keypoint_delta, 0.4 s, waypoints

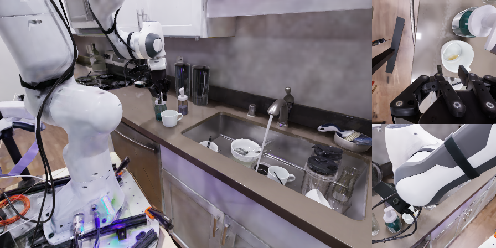R -122 310 858, 5 100 7, 55 -9 83, 36. Camera 468, 0 46 89, 100 1 0

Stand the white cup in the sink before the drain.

R504604505496500496501500503
